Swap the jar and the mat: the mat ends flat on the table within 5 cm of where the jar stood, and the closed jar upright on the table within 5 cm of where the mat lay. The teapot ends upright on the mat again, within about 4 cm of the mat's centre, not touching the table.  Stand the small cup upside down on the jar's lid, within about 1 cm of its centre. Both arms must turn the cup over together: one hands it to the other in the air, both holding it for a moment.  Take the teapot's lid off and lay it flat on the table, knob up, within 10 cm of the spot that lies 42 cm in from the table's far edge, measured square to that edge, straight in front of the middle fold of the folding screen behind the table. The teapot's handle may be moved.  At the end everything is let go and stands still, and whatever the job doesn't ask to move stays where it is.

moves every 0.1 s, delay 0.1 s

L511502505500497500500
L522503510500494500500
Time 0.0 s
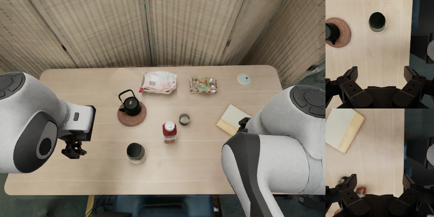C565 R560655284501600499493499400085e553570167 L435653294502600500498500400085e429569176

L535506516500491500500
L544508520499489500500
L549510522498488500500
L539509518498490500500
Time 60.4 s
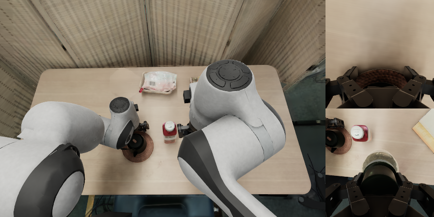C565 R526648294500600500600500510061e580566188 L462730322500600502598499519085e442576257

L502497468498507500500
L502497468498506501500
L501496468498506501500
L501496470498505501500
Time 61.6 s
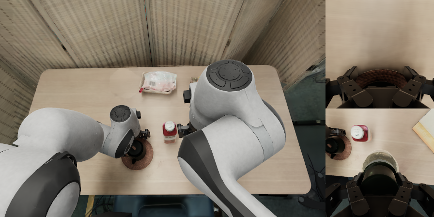C565 R526648294500600500600500510061e580566188 L464730314500600501600499509085e442574254

hold
hold
hold
hold
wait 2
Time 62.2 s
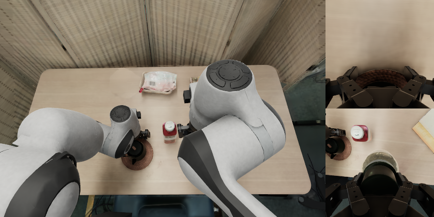C565 R526648294500600500600500510061e580566188 L464730314500600501600499509085e442574254

hold
hold
hold
hold
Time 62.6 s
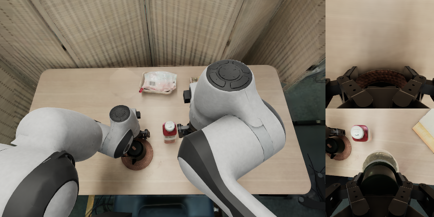C565 R526648294500600500600500510061e580566188 L463730314500600501600499509085e442574254

hold
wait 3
L500489506
L500478511498500501500
L499457515
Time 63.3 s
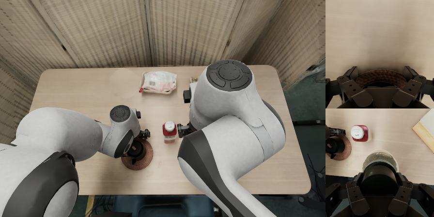C565 R526648294500600500600500510061e580566188 L464730315501600501600499510085e442574254

L498438516
L498425511499499500500
L498420503499498499500
L498431492499491499500
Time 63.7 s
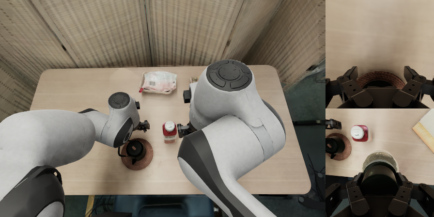C565 R526648294500600500600500510061e580566188 L464716321499600500599501512085e439569246

L498445483499485499500
L499466474499479499500
L500481466499476499500
L500492458498475499500
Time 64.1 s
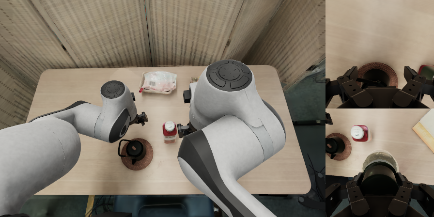C565 R526648294500600500600500510061e580566188 L463701320499600501596500527085e437564233

L500496455498475499500
L500496463499481499500
L500494467500484499500
L501493472501486499500
